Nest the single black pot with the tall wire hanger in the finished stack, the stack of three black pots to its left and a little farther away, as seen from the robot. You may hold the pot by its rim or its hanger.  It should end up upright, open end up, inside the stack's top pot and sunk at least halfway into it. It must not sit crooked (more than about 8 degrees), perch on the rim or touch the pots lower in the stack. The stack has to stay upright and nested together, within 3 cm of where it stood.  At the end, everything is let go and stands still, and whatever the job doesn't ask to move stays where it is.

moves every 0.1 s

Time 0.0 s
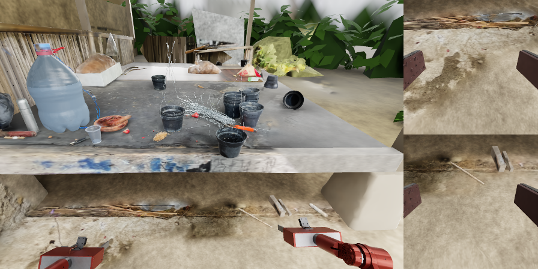C529 R597677378496568573600501504094e605636255 L398688365498566575600502501094e396638239 E500528

R500493500e500493500 L500493500e500493500 B500500499
R501487499e500486499 L498486501e499486500
R501483499e500483499 L498482501e499482500
R500483499e500482499 L498482500e499482500
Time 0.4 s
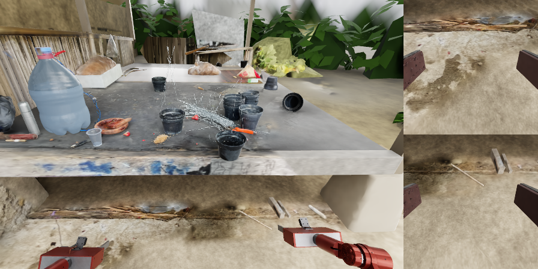C529 R597677378496568573600501504094e605637255 L398688365498566575600502501094e396639239 E500528

R500483499e500482499 L498482500e499482500
R501483499e500482499 L499483500e499482500
R501483499e500483499 L499482500e499482500
R501483499e500483499 L498482501e499482500
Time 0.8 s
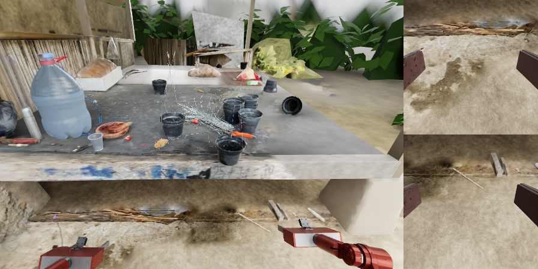C529 R597677378496568573600501504094e605637255 L398688365498566575600502501094e396639239 E500528

R500483499e500482499 L498482501e499482501
R500483499e500482499 L499482500e500482500
R501483499e500483499 L499482500e500482500
R500483499e500483499 L498483500e499482500
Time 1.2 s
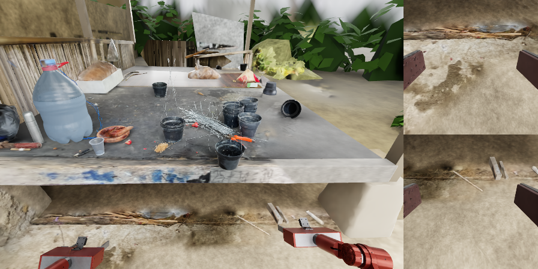C529 R597677378496568573600501504094e605637255 L398688365498566575600502501094e396639239 E500528

R500483499e500482499 L498483501e499482500
R501482499e500482499 L498482501e499482501
R501483499e500483499 L499482500e499482500
R500483499e500483499 L499482500e499482500
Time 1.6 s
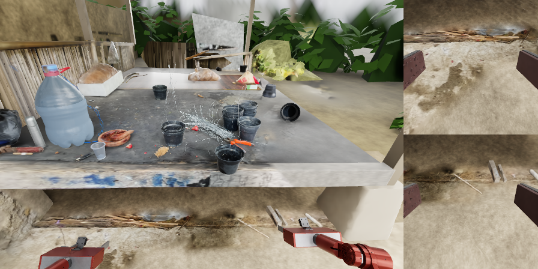C529 R597677378496568573600501504094e605637255 L398688365498566575600502501094e396639239 E500528

R501483499e500482499 L498482501e500482500
R501483499e500482499 L498483500e500482500
R500483499e500483499 L499482500e499482500
R500483499e500483499 L499482500e499482500
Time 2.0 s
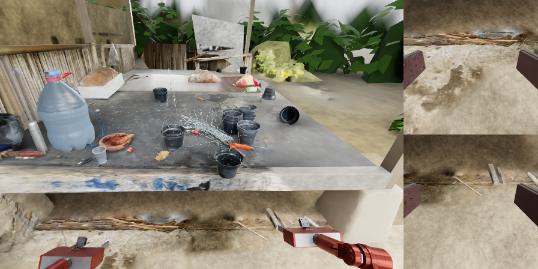C529 R597677378496568573600501504094e605637255 L398688365498566575600502501094e396639239 E500528

R501483499e500482499 L498482500e499482500
R501483499e500482499 L498482501e499482500
R500482499e500483499 L499482501e499482501
R500482499e500483499 L499482500e499482500
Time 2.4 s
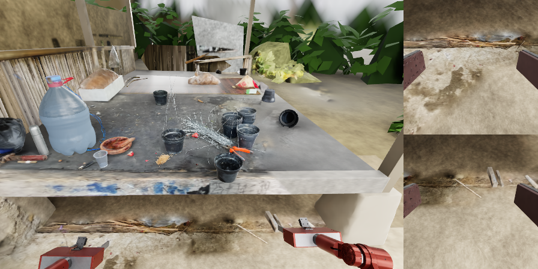C529 R597677378496568573600501504094e605637255 L398688365498566575600502501094e396639239 E500528

R501483499e500482499 L498483500e500482500
R501483499e500482499 L498483501e500482500
R501483499e500483499 L499482500e499482500
R500483499e500483499 L499482500e499482500
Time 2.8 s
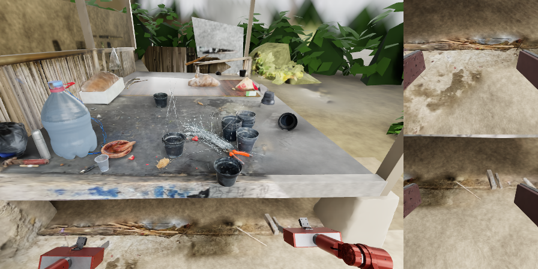C529 R597677378496568573600501504094e605637255 L398688365498566575600502501094e396639239 E500528

R500483499e500482499 L499482501e499482500
R500483499e500482499 L498482501e499482500
R501483499e500482499 L498482500e499482500
R501483499e500483499 L499482500e499482500
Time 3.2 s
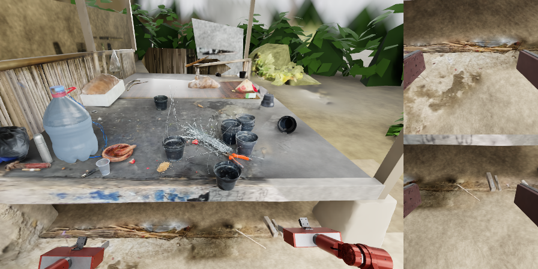C529 R597677378496568573600501504094e605637255 L398688365498566575600502501094e396639239 E500528

R500483499e500483499 L499482500e500482500
R500483499e500483499 L498483500e500482500
R501483499e500482499 L498483501e499482500
R501483499e500482499 L499482501e499482501
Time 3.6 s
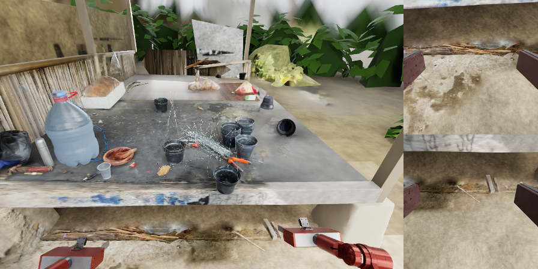C529 R597677378496568573600501504094e605637255 L399688365498566575600502501094e396639239 E500528

R501483499e500482499 L499482500e499482500
R500483499e500483500 L498482500e499482500
R500482499e500483499 L498482501e499482500
R500482500e500482500 L499482501e500482500
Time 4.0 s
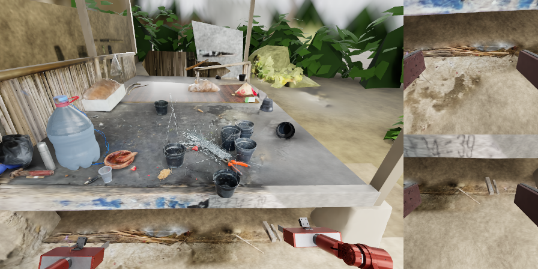C529 R597677378496568573600501504094e605637255 L398688365498566575600502501094e396639239 E500528

R500483500e500482500 L499482500e500482500
R500483499e500483499 L498482500e499482500
R501482499e500483499 L498482500e499482500
R501482499e499482500 L499483500e499482500
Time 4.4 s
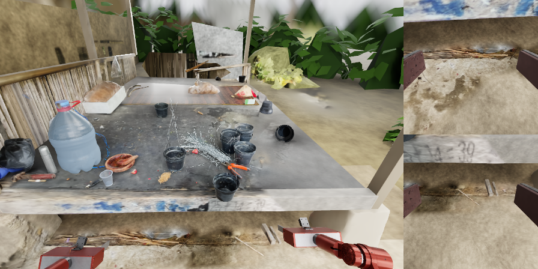C529 R597677378496568573600501504094e605637255 L398688365498566575600502501094e396639239 E500528

R500483500e500482500 L499482501e499482501
R500486500e500486500 L498485501e499485501
R501493499e500493499 L498493500e500493500
Re500496499 Le500496500
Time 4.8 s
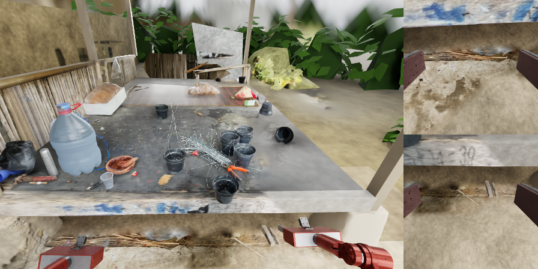C529 R596677378496568573600501504094e605637255 L398687365498565576600502501094e396639239 E500528

Re500496499 Le499496500
Re499496499 Le499496500
Re499496499 Le500496500
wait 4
B504502495
B509504491
B513506488
B516507485
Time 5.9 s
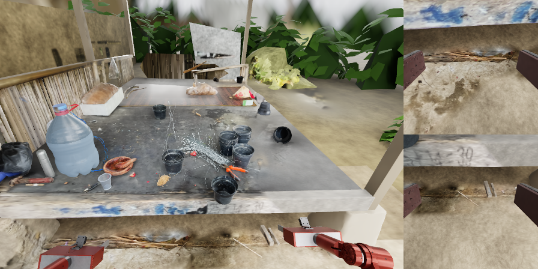C529 R596677378496568573600501504094e605637255 L398687365498565576600502501094e396639239 E500528

B517508485
B517508484
B517508484
B517508484
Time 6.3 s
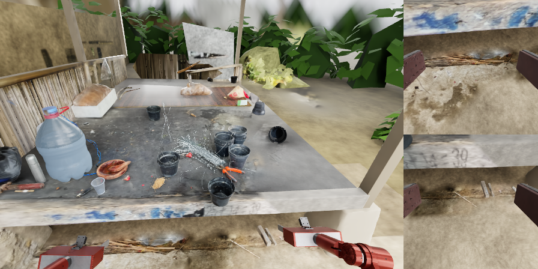C529 R596677378496568573600501504094e605637255 L398687365498565576600502501094e396639239 E500528

B517508485
B516508485
B516507485
B516507485
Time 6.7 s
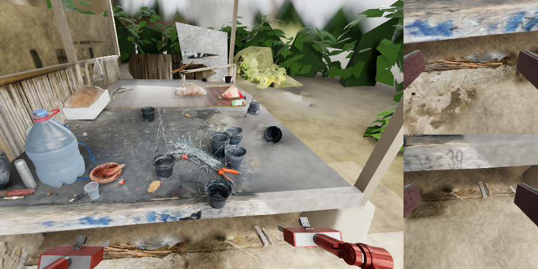C529 R596677378496568573600501504094e605637255 L398687365498565576600502501094e396639239 E500528

B517507484
B517508484
B517508484
B517508484
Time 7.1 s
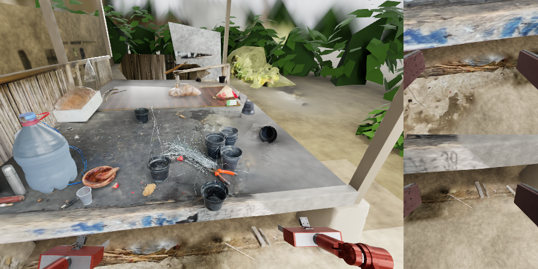C529 R596677378496568573600501504094e605637255 L398687365498565576600502501094e396639239 E500528

B517508485
B516508485
B516508485
B516508484
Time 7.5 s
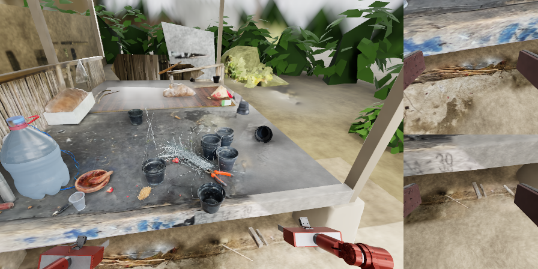C529 R596677378496568573600501504094e605637255 L398687365498565576600502501094e396639239 E500528

B517507484
B517507484
B517507484
B517508485
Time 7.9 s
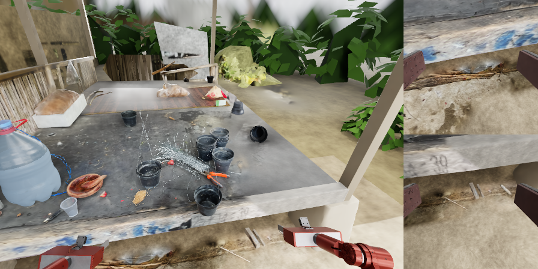C529 R596677378496568573600501504094e605637255 L398687365498565576600502501094e396639239 E500528

B516508485
B516508485
B516508484
B517508484
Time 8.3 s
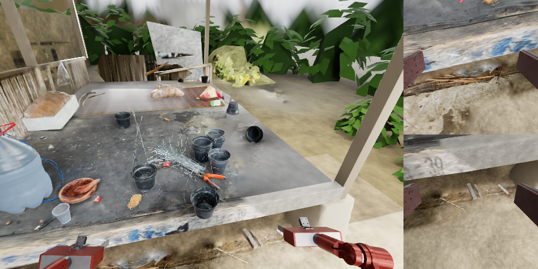C529 R596677378496568573600501504094e605637255 L398687365498565576600502501094e396639239 E500528

B517508484
B517508484
B517508484
B516508485
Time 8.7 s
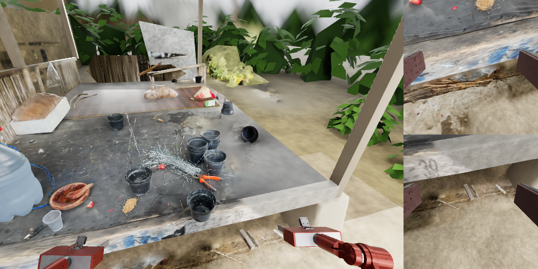C529 R596677378496568573600501504094e605637255 L398687365498565576600502501094e396639239 E500528

B516508485
B516507485
B517507484
B517507484
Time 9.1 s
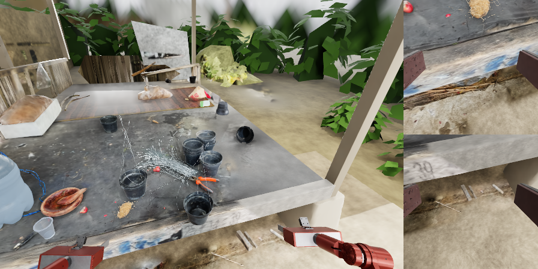C529 R596677378496568573600501504094e605637255 L398687365498565576600502501094e396639239 E500528

B517508484
B517508484
B516508485
B516508485
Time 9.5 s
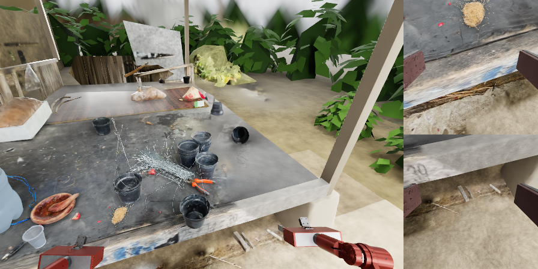C529 R596677378496568573600501504094e605637255 L398687365498565576600502501094e396639239 E500528

B516508485
B516508484
B517508484
B517508484
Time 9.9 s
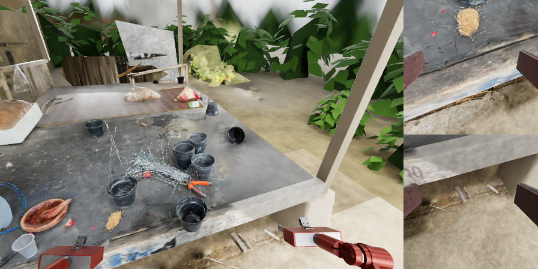C529 R596677378496568573600501504094e605637255 L398687365498565576600502501094e396639239 E500528

B517508484
B517508484
B516508485
B516508485
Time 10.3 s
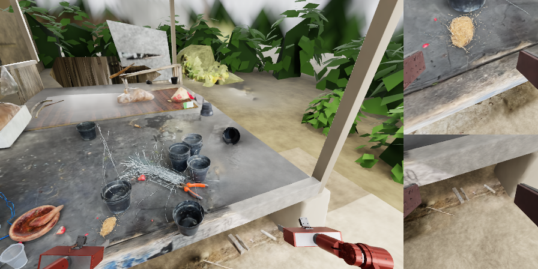C529 R596677378496568573600501504094e605637255 L398687365498565576600502501094e396639239 E500528

B516508485
B512506489
B508504493
hold
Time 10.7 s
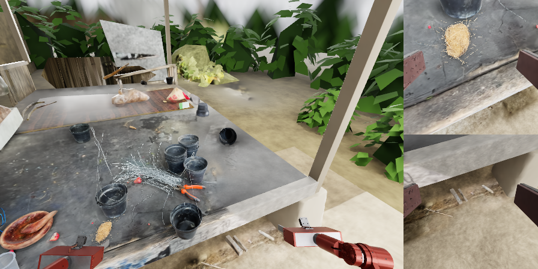C529 R596677378496568573600501504094e605637255 L398687365498565576600502501094e396639239 E500528

hold
hold
hold
hold
E606565
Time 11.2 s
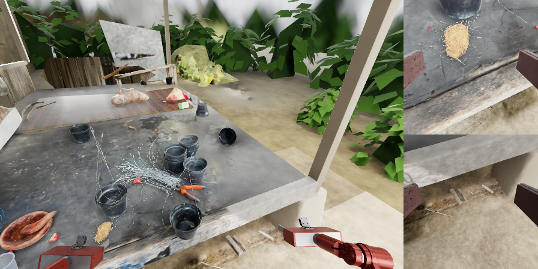C533 R607676369502568573600501496094e606636247 L409686372504565576600502493094e397638247 E503530

E606565
E560523
E514501
hold
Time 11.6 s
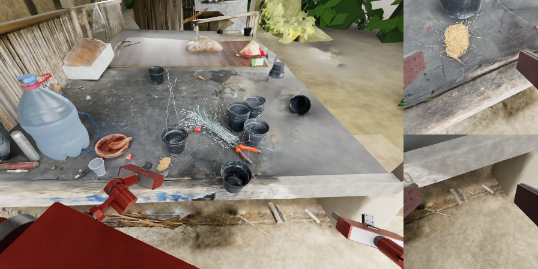C542 R641674332523568569595501468094e604634215 L452684392525565572594502465094e404636276 E521541

hold
L507493499500501500466
L513487498501502499466
L521479498502504498482
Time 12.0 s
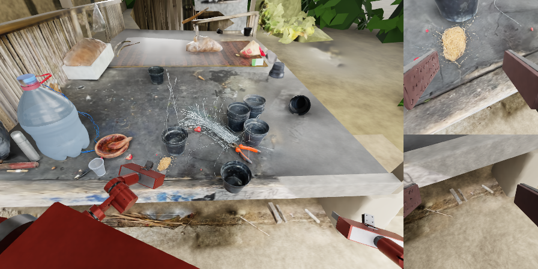C542 R641674332523568569595501468094e604634215 L455680392527565571593502463064e404636276 E521541

L527474497502505499500
L535466495502506498500
L542459494503507497500
L543458494503507497500
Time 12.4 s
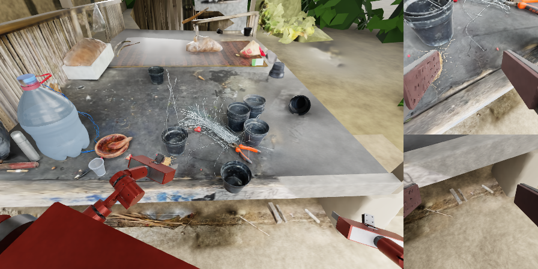C542 R641674332523568569595501468094e604634215 L471665390536561571589500454062e409636280 E521541

L544458494503507498500
L544457495503507498500
L543457495503508497500
L543457495503508497500
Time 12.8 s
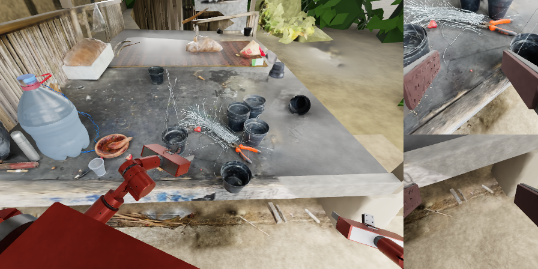C542 R641674332523568569595501468094e604634215 L489647387546556569583500444062e417635287 E521541

L544457494503507497500
L544456494503507497500e518490528
L543456494503508497500e515488533
L544455495504508497500
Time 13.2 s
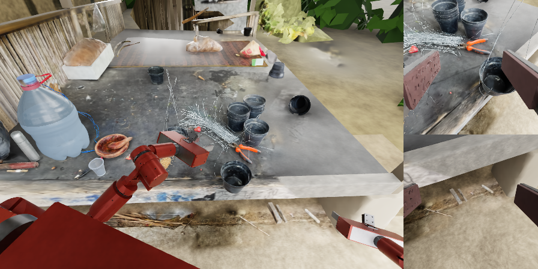C542 R641674332523568569595501468094e604634215 L509628384556551565576499435062e427631299 E521541

L544456495504507498500
L544457494503507498500
L544456494503508497500e517477536
L537463495503507497500e508478536
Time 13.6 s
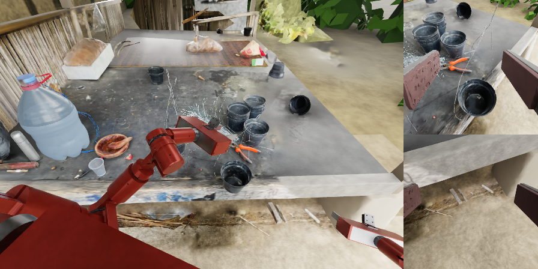C542 R641674332523568569595501468094e604634215 L528610381566545560568499427062e437623310 E521541

L528470497503505499500
L520479498501503499500
L514485498501502499500e500488517
L506493499e495492514
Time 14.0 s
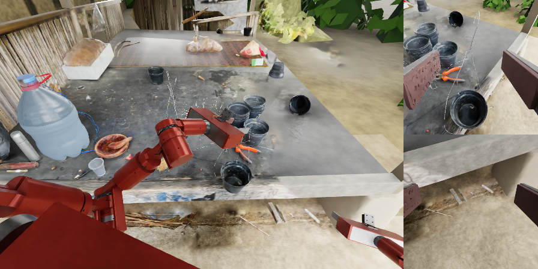C542 R641674332523568569595501468094e604634215 L536602380569543558564499424062e439618317 E521541

L501498501
L500499500
hold
hold
hold
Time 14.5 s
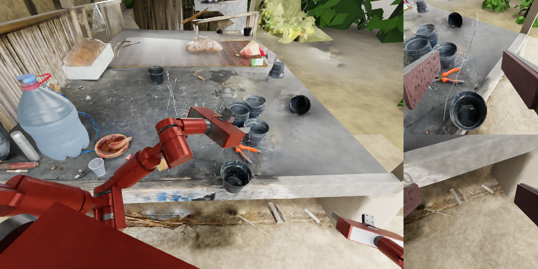C542 R641674332523568569595501468094e604634215 L536602380569543558564500423062e439617318 E521541

L505503504501500501468
L510506507502500502468
L516509512504500503484
L521511517506500504500e501487514
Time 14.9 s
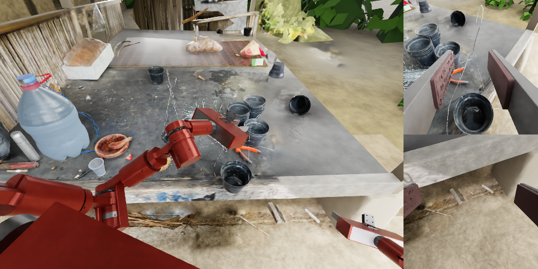C542 R641674332523568569595501468094e604634215 L541606384567544560565505424033e440615320 E521541

L521513519506500505500e501485517
L521511519506501505500
L518510516505501504500
L514508513504500503500
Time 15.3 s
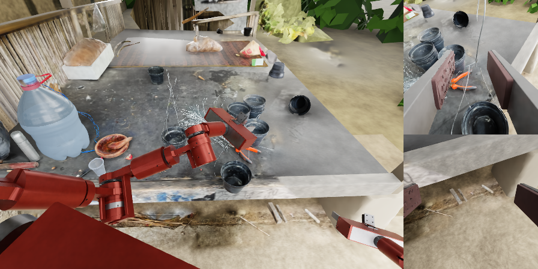C542 R641674332523568569595501468094e604634215 L549612392564544563564516425032e443610324 E521541

L509505509503500502500
L506502505e500491509
L503501503501500501468e498493508
L501499501501500501468
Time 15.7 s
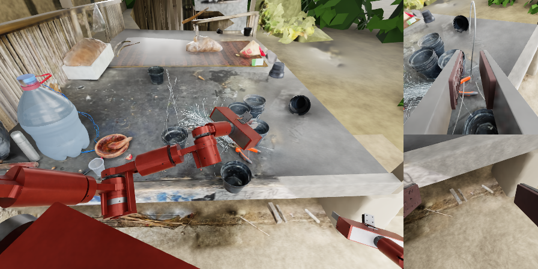C542 R641674332523568569595501468094e604634215 L552612394564542564563520424009e444608326 E521541

L500499500500500500484
hold
hold
hold
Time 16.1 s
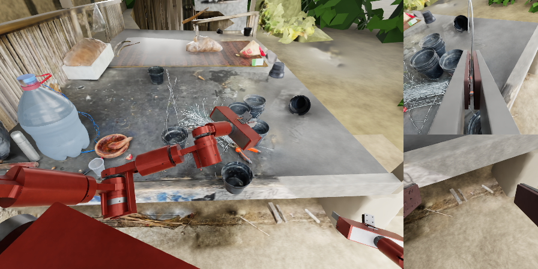C542 R641674332523568569595501468094e604634215 L552612394564542564562520425002e444608326 E521541

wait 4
L500493500
L500486500
L499477501
L497470503
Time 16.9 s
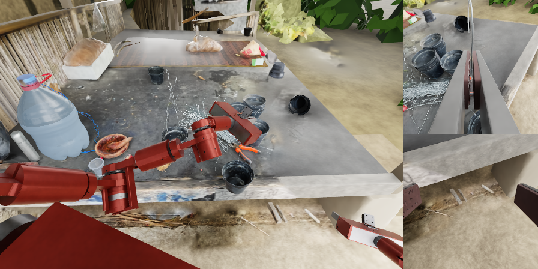C542 R641674332523568569595501468094e604634215 L552606394564543564563518425002e445604328 E521541

L492463507501498500499
L488458510500496500499
L478456518500494500499e497471522
L469454525500492500499e491469524
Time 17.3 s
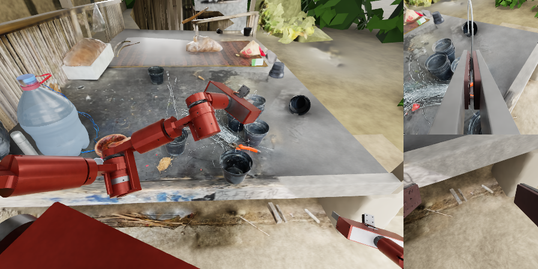C542 R641674332523568569595501468094e604634215 L544589400559543568569517429002e445595335 E521541

L461461532501492501499
L458469534500492500499
L455477536500491500499
L453482538500492501499
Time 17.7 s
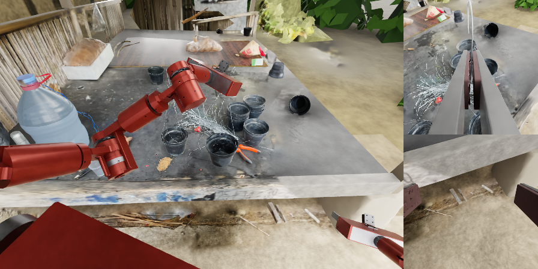C542 R641674332523568569595501468094e604634215 L526577415550543575578516439002e439588342 E521541

L452487538500492500499
L450489539500491500499
L451493539500492500499
L451495539500492500499
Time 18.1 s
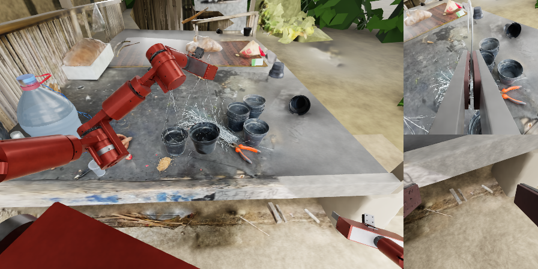C542 R641674332523568569595501468094e604634215 L504573432540544580585514450002e429584346 E521541

L450498539500491501499
L451500538500491501499e487496503
L451502539499492500499e488497502
L452503538499492500499
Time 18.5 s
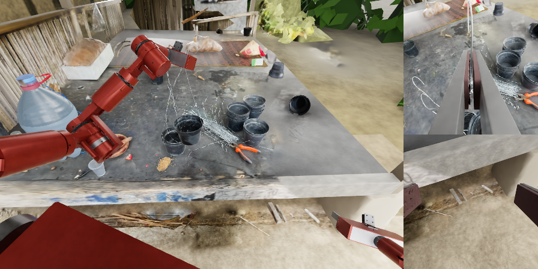C542 R641674332523568569595501468094e604634215 L483574449529545584591513462002e423582348 E521541

L457504533500492500499
L463506529500493500499
L470507523500495501499
L476506518500496501499
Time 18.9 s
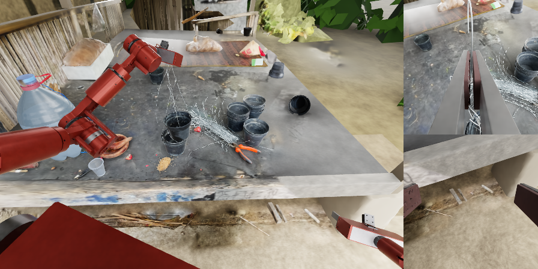C542 R641674332523568569595501468094e604634215 L469578460521546586595513470002e419580349 E521541

L484505513
L490504508
L495502504
Le504502499
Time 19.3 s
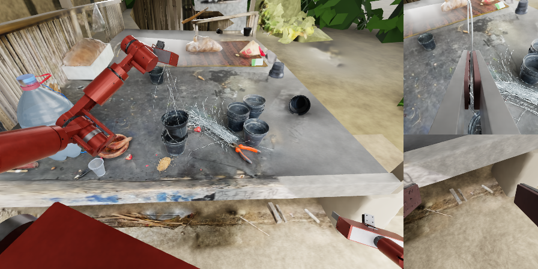C542 R641674332523568569595501468094e604634215 L464579464520546587595512472002e418580349 E521541

Le505501499
hold
hold
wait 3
L499503501
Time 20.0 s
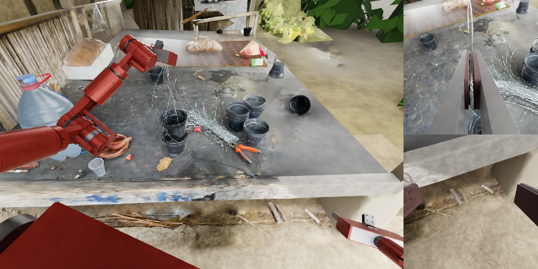C542 R641674332523568569595501468094e604634215 L464579464519546587595513472002e418581349 E521541

L497507503500499501499
L497514503
L498519502501500502499
L499521501
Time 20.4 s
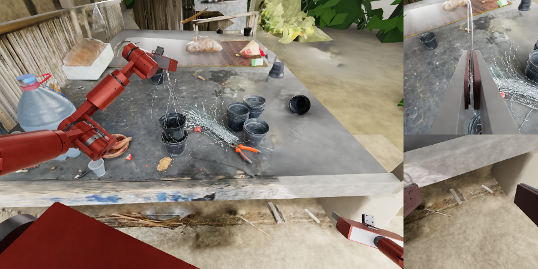C542 R641674332523568569595501468094e604634215 L463586465518546587595515472002e418584348 E521541

L499521501
L499521500
L499522500
L500519500
